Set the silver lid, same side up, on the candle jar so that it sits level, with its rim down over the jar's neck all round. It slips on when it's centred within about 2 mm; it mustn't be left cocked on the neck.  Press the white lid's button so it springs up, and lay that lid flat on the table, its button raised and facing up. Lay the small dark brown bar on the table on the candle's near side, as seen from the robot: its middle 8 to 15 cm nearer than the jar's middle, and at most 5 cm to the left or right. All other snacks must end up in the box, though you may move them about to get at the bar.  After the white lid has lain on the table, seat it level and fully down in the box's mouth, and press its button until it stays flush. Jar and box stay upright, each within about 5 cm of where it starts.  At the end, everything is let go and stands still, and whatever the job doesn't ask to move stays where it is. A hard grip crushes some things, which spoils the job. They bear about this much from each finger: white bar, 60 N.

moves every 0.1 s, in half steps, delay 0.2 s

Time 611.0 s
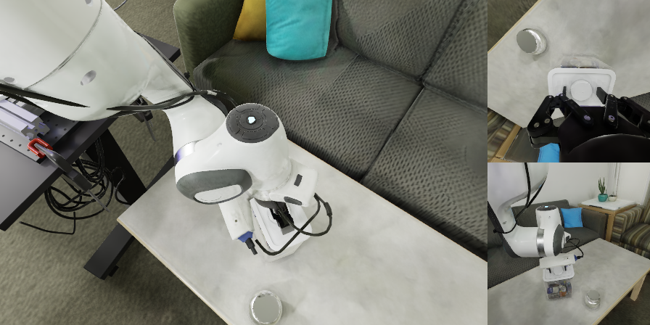C559 R520662311519598501466505594074e435514316

R500500500500500500460
R500500500500500500460
R500500500500500500460
R500500500500500500460
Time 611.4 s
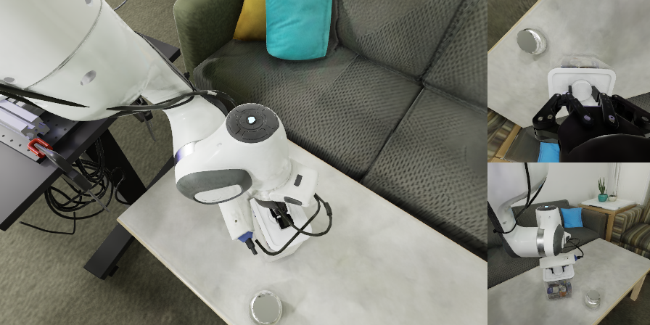C559 R521662311519598501466505594051e435514316

R500500500500500500460
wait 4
R497492500
R496482501
R493474501
R491466502
R488458502
R486450501
R484452503
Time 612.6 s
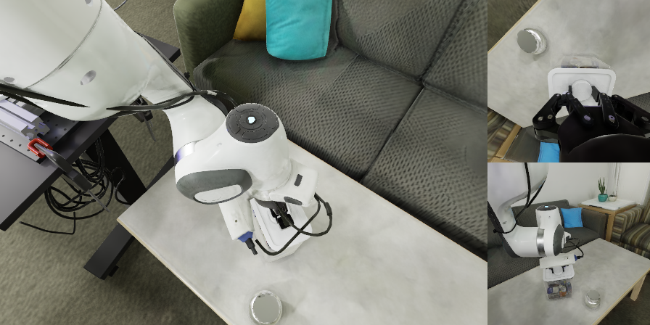C559 R521662311519598501466506594051e435514316

R482458507
R482466510
R482470510
R482474510
